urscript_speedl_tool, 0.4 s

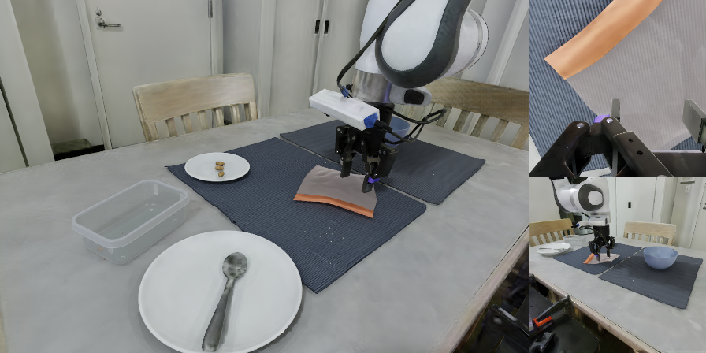R 201 300 563, -1 100 0, -47 -1 88, 60. Camera 324, 3 47 88, 100 -5 0

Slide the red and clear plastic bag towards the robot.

speedl(in_tool([-0.013, -0.069, 0.000, 0.00, -0.01, -0.17]), a=5)
rq_move(81)
